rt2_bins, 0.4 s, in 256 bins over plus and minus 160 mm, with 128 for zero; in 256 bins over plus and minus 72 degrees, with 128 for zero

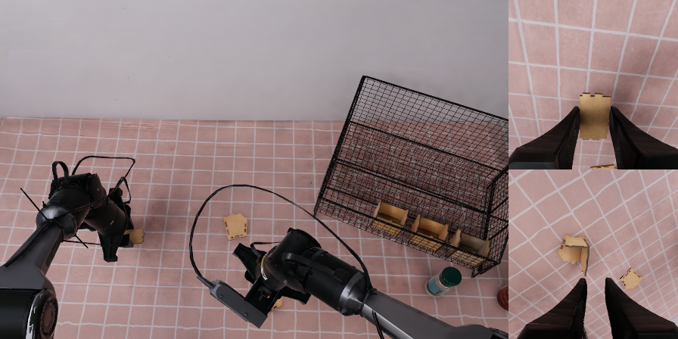R 225 -12 136, 15 16 -98, 53 82 21, 19. L 334 264 58, 2 -13 -99, 100 7 1, 30. Camera 18 8 939, 47 0 -88, 0 -100 1

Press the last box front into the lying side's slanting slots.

0 125 133 168 147 93 147 205 101 56 164 96 119 111 206
